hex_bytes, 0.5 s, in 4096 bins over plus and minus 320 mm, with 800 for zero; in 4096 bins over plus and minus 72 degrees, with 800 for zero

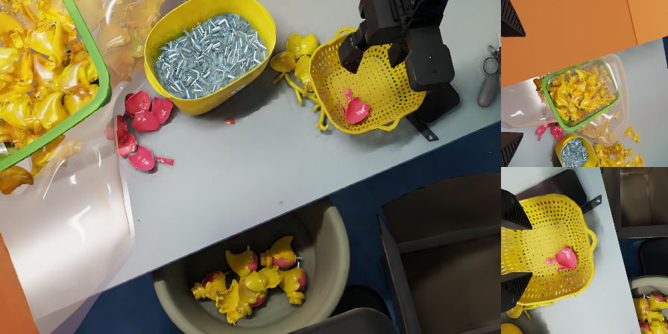R 189 894 393, 0 100 0, -99 0 -17, 55. L -385 502 96, -3 84 55, 100 -2 9, 108. Camera 1026, 0 97 24, 100 0 0

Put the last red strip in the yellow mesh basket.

8359157527D87CF709C62800800800800800800000
